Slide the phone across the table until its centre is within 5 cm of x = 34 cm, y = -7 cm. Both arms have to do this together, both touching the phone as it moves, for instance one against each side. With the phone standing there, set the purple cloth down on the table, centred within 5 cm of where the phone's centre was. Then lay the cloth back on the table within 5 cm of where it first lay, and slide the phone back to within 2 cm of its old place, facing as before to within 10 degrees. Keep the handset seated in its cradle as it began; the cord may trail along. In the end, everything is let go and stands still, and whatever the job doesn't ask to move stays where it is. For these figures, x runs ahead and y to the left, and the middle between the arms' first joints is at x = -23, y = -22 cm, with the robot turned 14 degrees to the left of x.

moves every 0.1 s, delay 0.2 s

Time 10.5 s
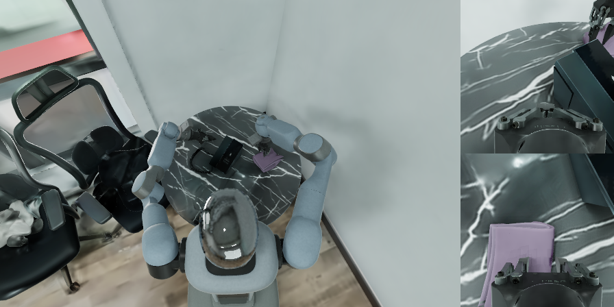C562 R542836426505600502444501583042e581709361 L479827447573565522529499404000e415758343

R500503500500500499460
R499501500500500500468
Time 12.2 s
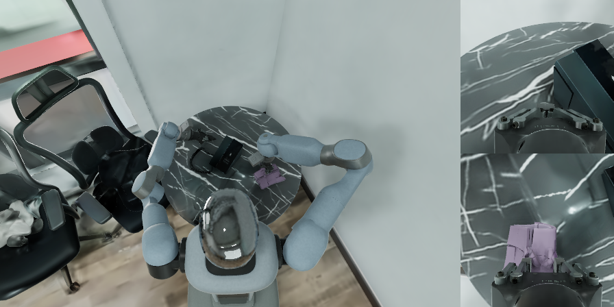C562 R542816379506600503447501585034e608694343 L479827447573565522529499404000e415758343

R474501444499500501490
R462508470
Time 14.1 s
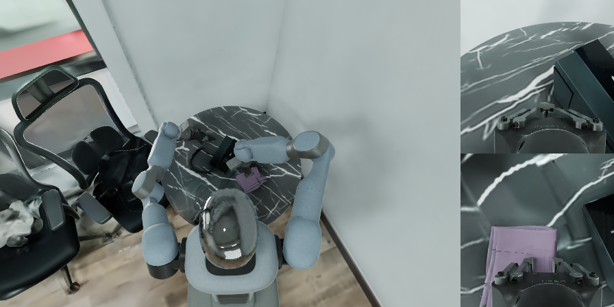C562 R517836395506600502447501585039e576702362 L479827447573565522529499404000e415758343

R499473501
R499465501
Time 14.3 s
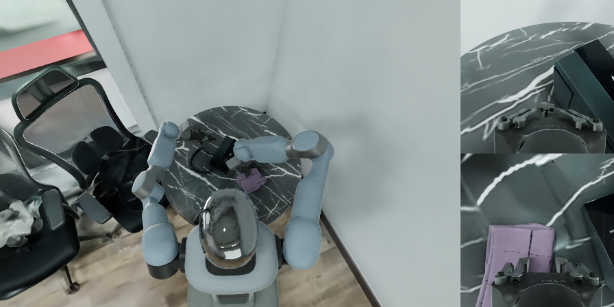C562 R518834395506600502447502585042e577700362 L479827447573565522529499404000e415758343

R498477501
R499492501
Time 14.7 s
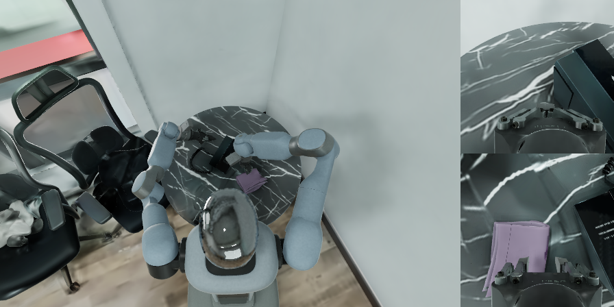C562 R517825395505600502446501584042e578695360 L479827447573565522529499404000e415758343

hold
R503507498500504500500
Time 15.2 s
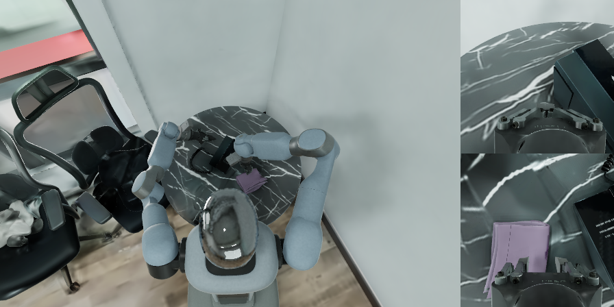C562 R519828395505600502451501587042e579697360 L479827447573565522529499404000e415758343

R499518500
R500513500
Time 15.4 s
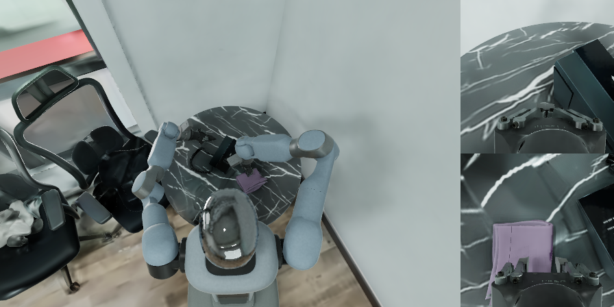C562 R519832394505600501453501588042e579700361 L479827447573565522529499404000e415758343

R500508501
R500506501
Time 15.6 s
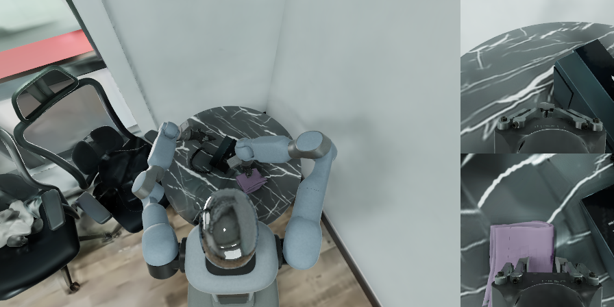C562 R519835394505600501453501588042e578702361 L479827447573565522529499404000e415758343

R500504500500500500460e494497502
R500503500500500500460e493495501
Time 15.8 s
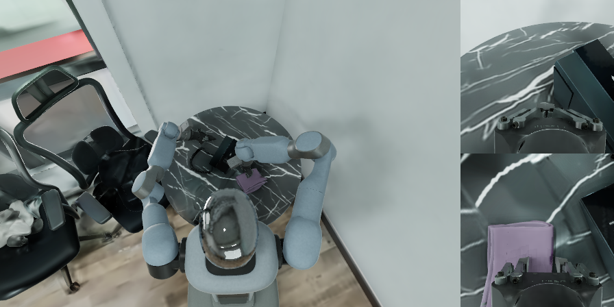C562 R519836395505600501453501588042e578702362 L479827447573565522529499404000e415758343

R500500501501499500468
R499499501501499500468
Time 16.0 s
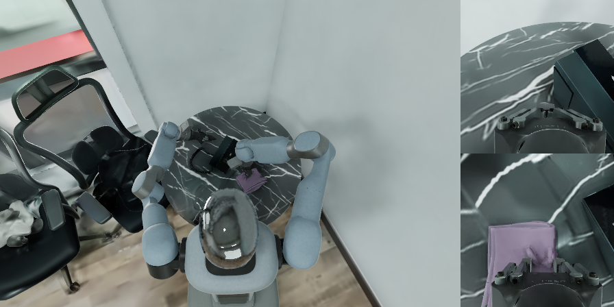C562 R519837394505600501453502588034e577702362 L479827447573565522529499404000e415758343

R499499501500500500468
hold
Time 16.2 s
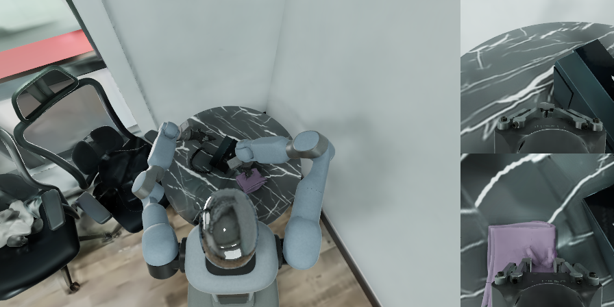C562 R519837394505600501452501588034e576701362 L479827447573565522529499404000e415758343

hold
hold
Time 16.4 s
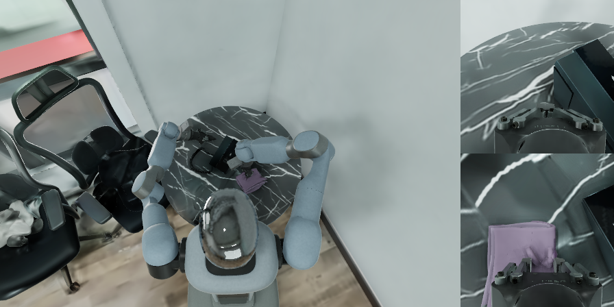C562 R519837394505600501453501588034e576701362 L479827447573565522529499404000e415758343

hold
R500484501
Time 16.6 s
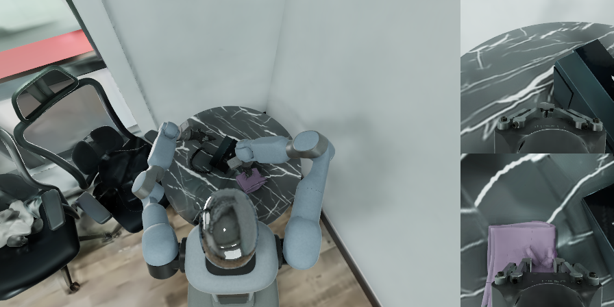C562 R519837394505600501453501588033e576701362 L479827447573565522529499404000e415758343

R502469503
R509455514501506500471
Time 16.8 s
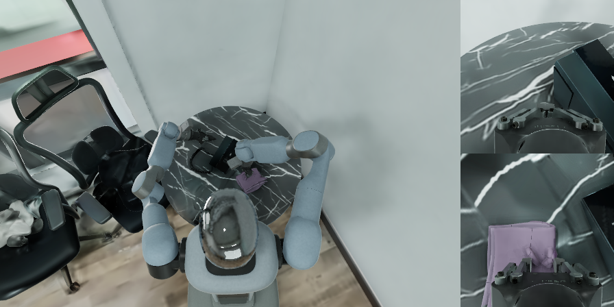C562 R519833394506600501452502588028e577698361 L479827447573565522529499404000e415758343

R516449521500512500475
R520467527501525500475
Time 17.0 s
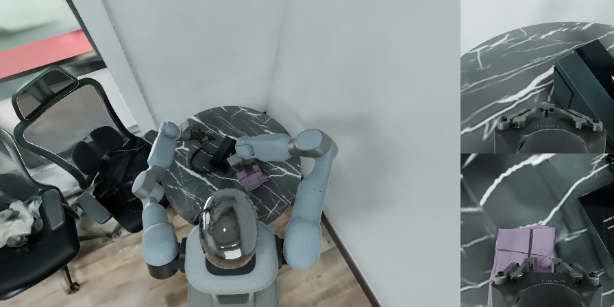C562 R521826396506600501455502589027e579694360 L479827447573565522529499404000e415758343

R520489530501537500475
R522509525500541500490
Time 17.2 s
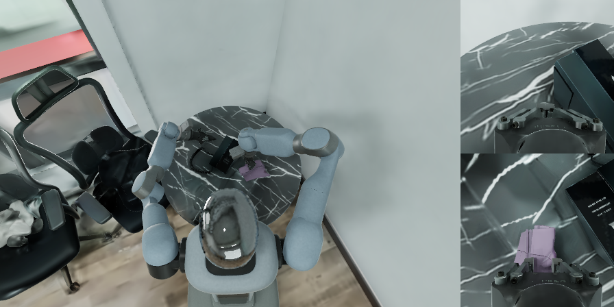C562 R525817403506600500478501598027e582692358 L479827447573565522529499404000e415758343

R522516527500541500490
R527521530501536498490
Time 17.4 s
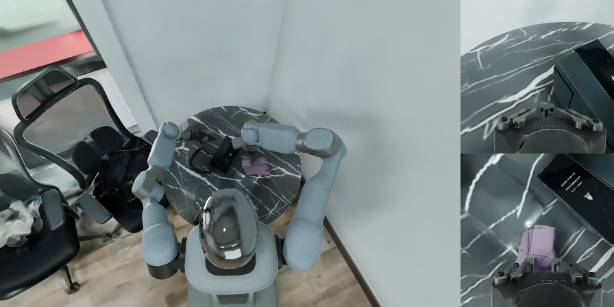C562 R528820407503600497509503600027e578691359 L479827447573565522529499404000e415758343

R530524534502533497490e463501510
R540525535501518498490e477514509
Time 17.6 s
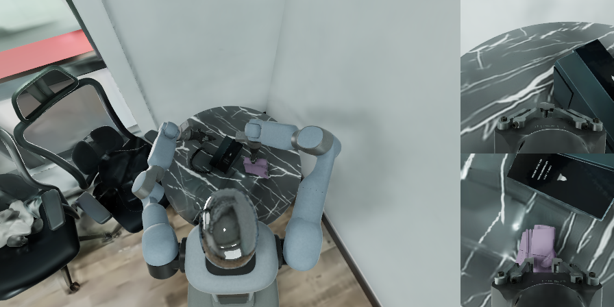C562 R532824413503600496535503594027e571690361 L479827447573565522529499404000e415758343

R547523539501504498490
R549519537
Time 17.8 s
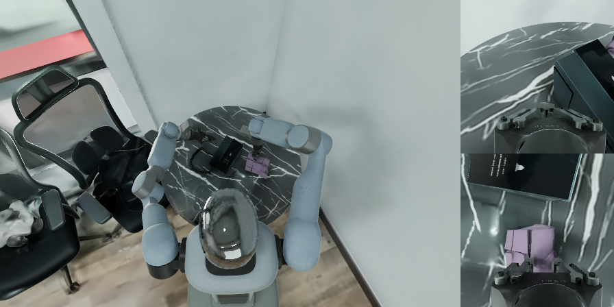C562 R540829420503600496543502590027e568693362 L479827447573565522529499404000e415758343

R542518534
R530513525
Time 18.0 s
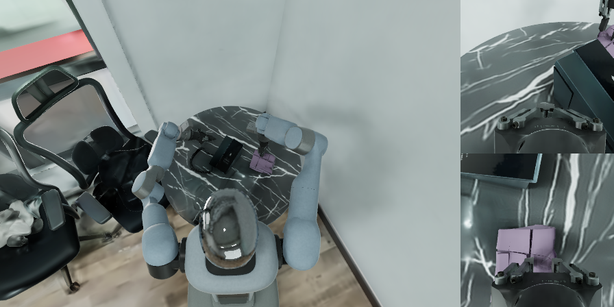C562 R549833427504600496543502590027e567699364 L479827447573565522529499404000e415758343

R522509517
R510504508
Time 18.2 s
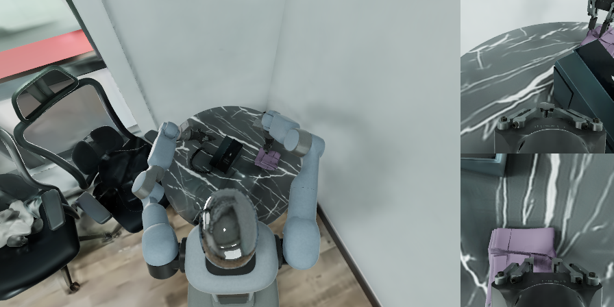C562 R554835432504600496544502590027e567703364 L479827447573565522529499404000e415758343

R505502502
hold
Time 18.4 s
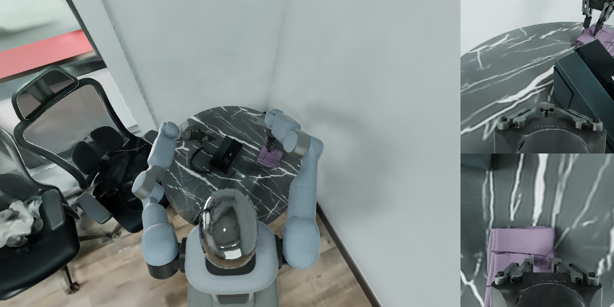C562 R556836433504600497544501590027e567705364 L479827447573565522529499404000e415758343

R501502499
hold
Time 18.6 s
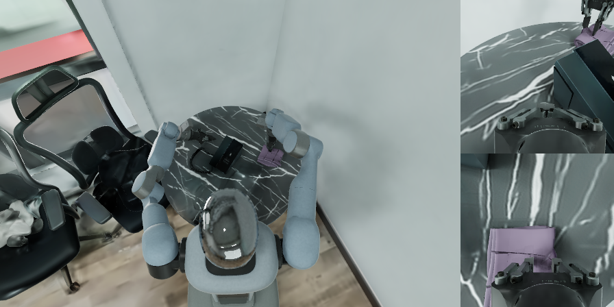C562 R556836433504600497544501590027e567705364 L479827447573565522529499404000e415758343

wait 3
R501500501500500500517
R502500503500500500517
R502493503500500500513
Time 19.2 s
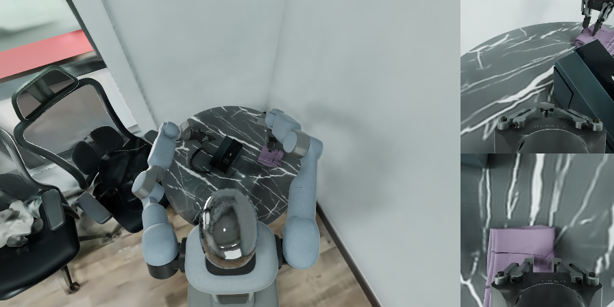C562 R556836433504600497544501590028e567705365 L479827447573565522529499404000e415758343

R501486502
R500474502
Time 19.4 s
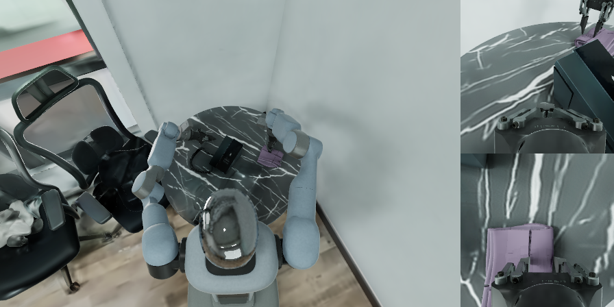C562 R557836433504600496544502590041e567705364 L479827447573565522529499404000e415758343

R501467501
R498469500505505503500
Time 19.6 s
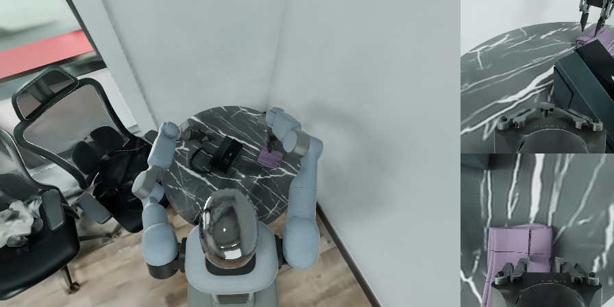C562 R556831434504600496544502590042e567702364 L479827447573565522529499404000e415758343

R494474498509510507500
R481478485512514512500
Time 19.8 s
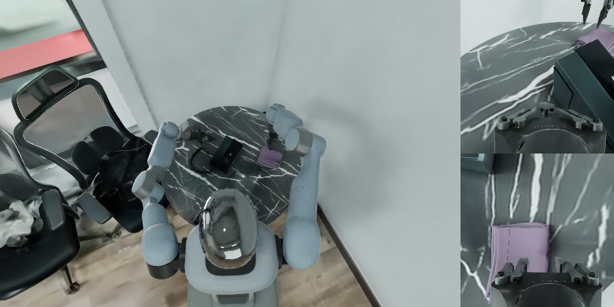C562 R556823435501600502549498587042e573694361 L479827447573565522529499404000e415758343

R468480478515517514500
R459487469515517515479e544477472
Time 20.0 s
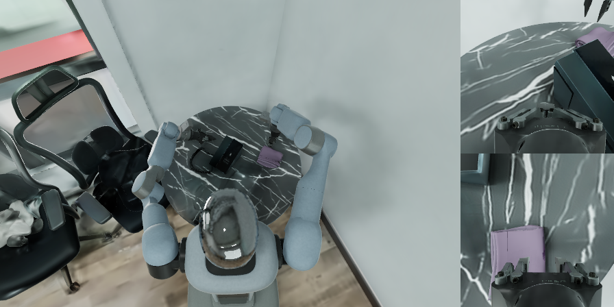C562 R553819434494599514560492580042e584688356 L479827447573565522529499404000e415758343

R456494467516517515479e535488476
R460502466516517514472
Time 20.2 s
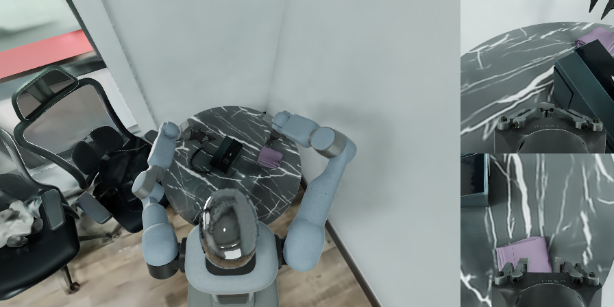C562 R545816430486595529571489569030e592685351 L479827447573565522529499404000e415758343

R461507465515517515482
R459514467515517515485
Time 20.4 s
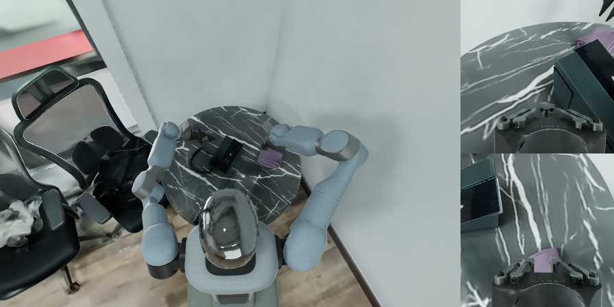C562 R540815427483590541579488560016e597686348 L479827447573565522529499404000e415758343

R461520469515518515494
R466525476513516514500e499553512
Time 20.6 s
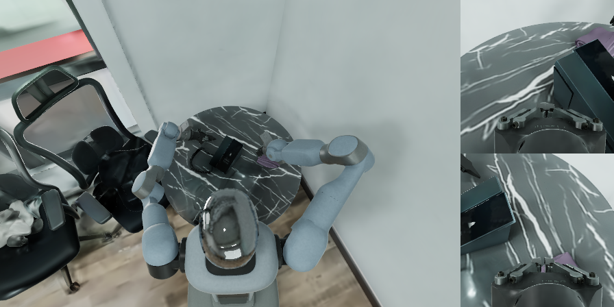C562 R533816423480581555588490547000e601691348 L479827447573565522529499404000e415758343

R473527484511513512500e491556514
R482522493508510509500
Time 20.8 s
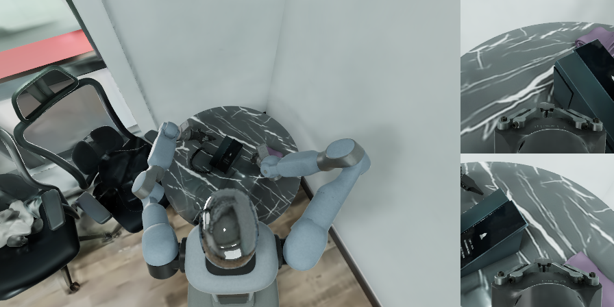C562 R525822418479570569595496532000e600704351 L479827447573565522529499404000e415758343

R490517498505507505500
R496507502503504502500
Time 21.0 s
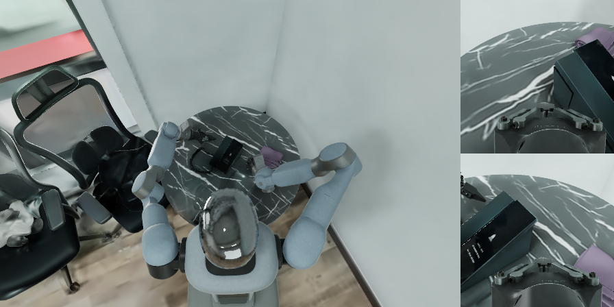C562 R522826416479566572596500527000e598710353 L479827447573565522529499404000e415758343

R498502500
hold
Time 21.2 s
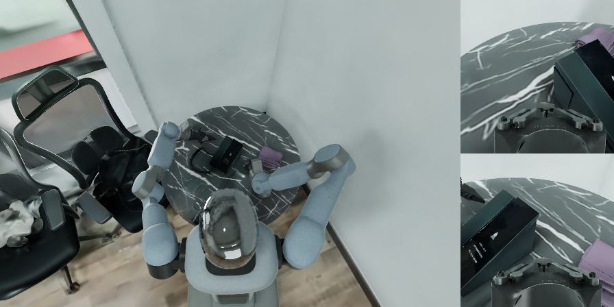C562 R521827417481564575597501524000e597714354 L479827447573565522529499404000e415758343

hold
hold
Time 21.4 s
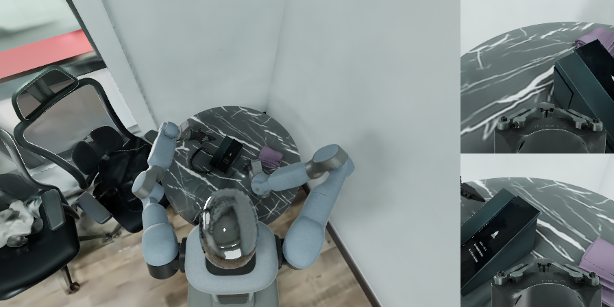C562 R520828417481564575597501524000e595715355 L479827447573565522529500404000e415759343

R493506506 L508507495
R486514511 L515514490
R485520515 L517517485
R487522518 L514515486
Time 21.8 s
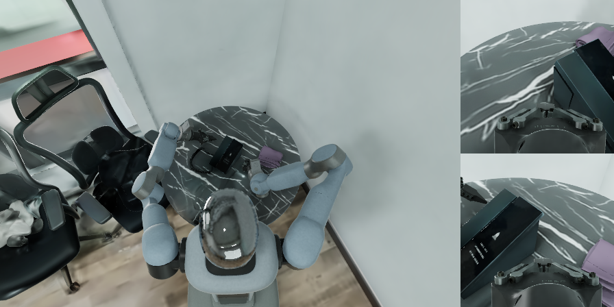C562 R517831420480563575597501525000e592718356 L482830445573565522529499404000e415761341

R490512513 L512509490
R492501506e497508500 L512504491
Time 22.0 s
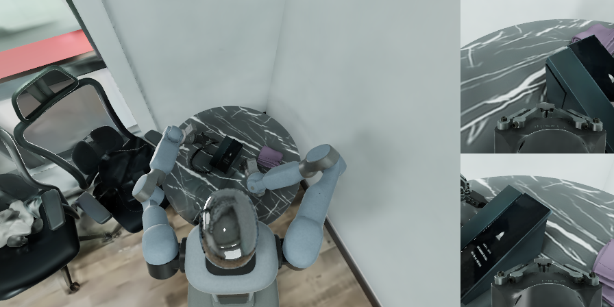C562 R514834422480563575597501524000e590720357 L484832443573564522529499404000e415763340

R493496503e501504499 L511500493
R494497502 L510499493
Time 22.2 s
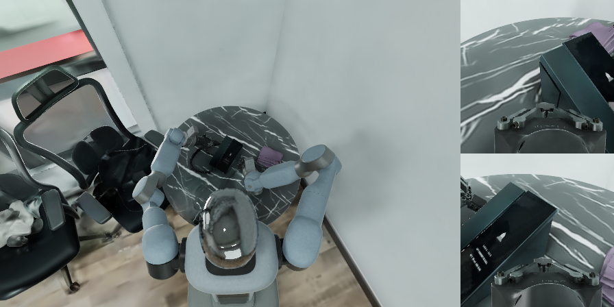C562 R512834424481563575597501524000e588722358 L487833442573565522529499404000e415764338

R495496502 L510499494
R493495502 L510498494
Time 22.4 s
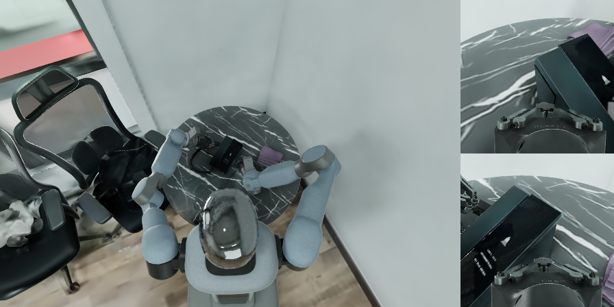C562 R511833424481563575597501524000e588722358 L488833440573565522529499404000e414765338

R493491503 L511495494
R491487504 L515492492
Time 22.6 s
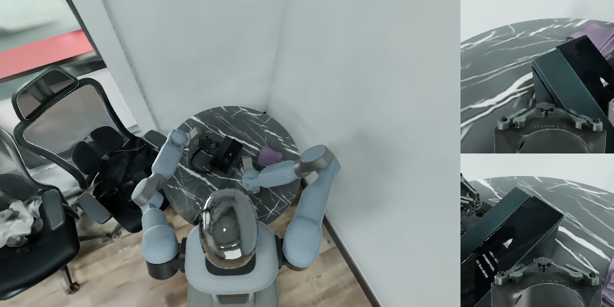C562 R511833424482564575597501524000e587722358 L489833440572565523530500405000e413765337

R493485500 L516490488
R495484496 L517489484500503498500
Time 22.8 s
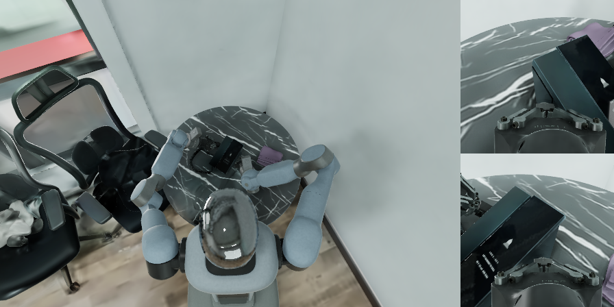C562 R511833423483565574597500523000e587721358 L489832440571566524531500405000e412766336

R501487487 L523492474500503498500
R506490481502498502500 L527495467500502498500
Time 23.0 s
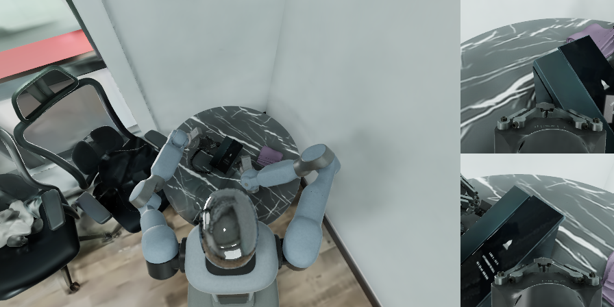C562 R511831422483565574597500523000e588720358 L490831438571566524531500405000e410766334

R511493474e523501488 L532497460500503498500
R514493472e525502486 L535496458500503498500
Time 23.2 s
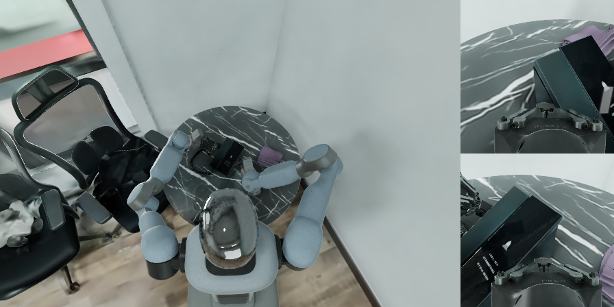C562 R514831417482565574597500523000e591720356 L492831434571566524532501405000e408768330

R515495471 L537495457499503497500e498519477
R515494472 L537495458499503497500e501518479
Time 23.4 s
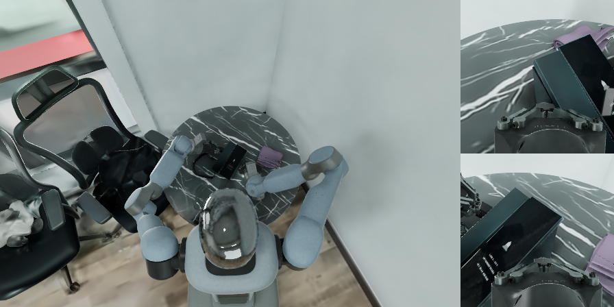C562 R518830412482565574597500523000e596720354 L496831427571566525532501405000e406771326

R517494474 L539495461500503497500
R517493476501498502500e529501478 L539494462500503498500
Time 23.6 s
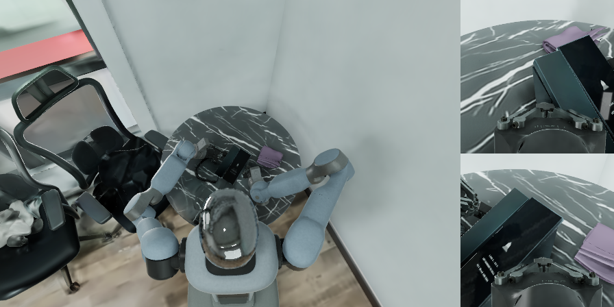C562 R523831405482565574597500523000e601720351 L501831421571566525533500406000e405774322

R519493479501498502500e532502474 L540494464499503498500
R520494479 L541494464499503497500
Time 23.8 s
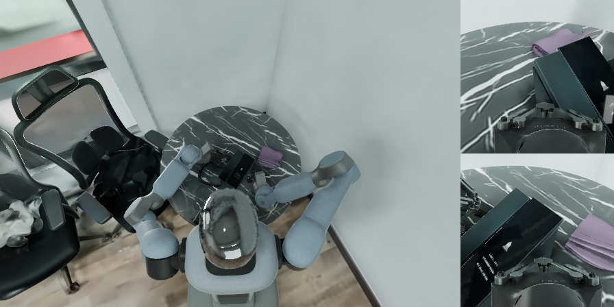C562 R528831399482565574597500524000e606720347 L506831415570566525533501406000e405777319

R518495481 L540495468500503497500
R517495485501498501500 L538497470499503498500
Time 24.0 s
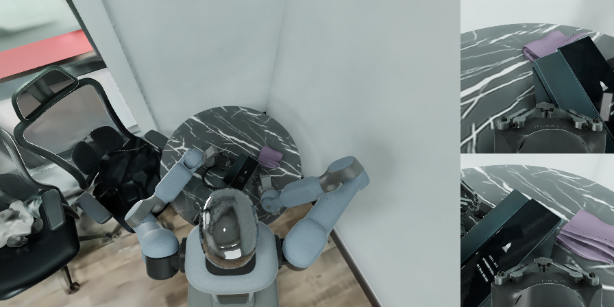C562 R535831393481565574597500524000e613719341 L513830409571566526533501406000e407779316

R511493492e519499478 L531496476499503498500
R506493497e516501482 L525496480499503497500
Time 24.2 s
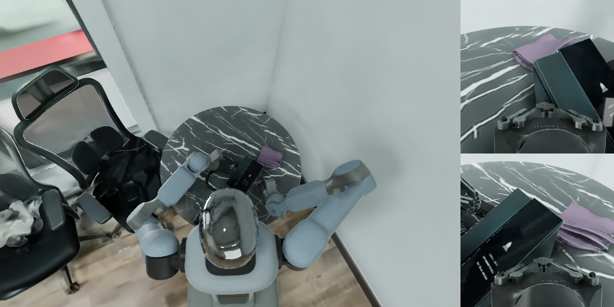C562 R539831390481565573597500525000e616719338 L517831407570566526533501406000e408781315

R498495501 L518499485499502498500
R494497503 L515501488499503498500
